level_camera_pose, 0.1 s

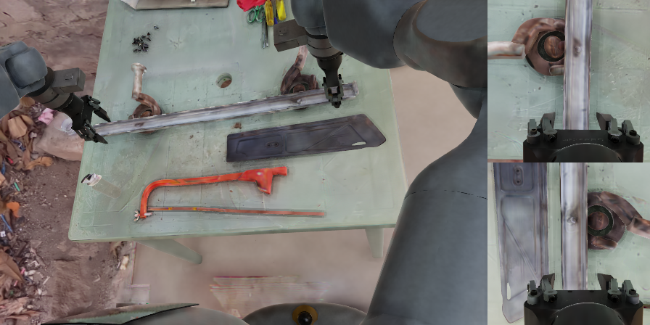R -34 822 499, 0 100 0, -1 0 100, 64. L -628 824 492, 0 100 0, 1 0 -100, 63. Camera 859, -27 88 38, 96 29 0
R492705375500600500499500600064 L343706373500600500501500400063

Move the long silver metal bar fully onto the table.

R492703374500600500499500600064 L343703373500600500501500400064
